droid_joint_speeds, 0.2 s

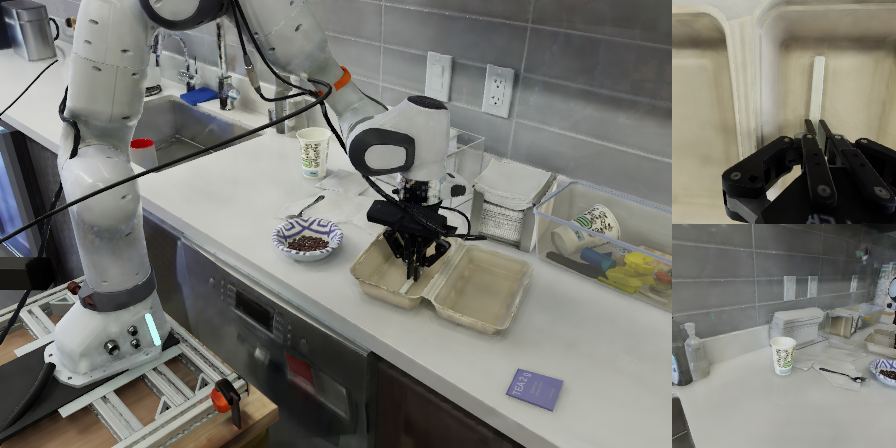R joints -18 16 -18 -128 6 143 -56, 437 -328 18, -3 -2 -100, -27 96 -1, 10. Camera -344 -898 688, 61 61 -50, 71 -71 0

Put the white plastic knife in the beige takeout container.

[0.00, -0.01, -0.01, -0.01, 0.01, 0.01, 0.01, 1.00]
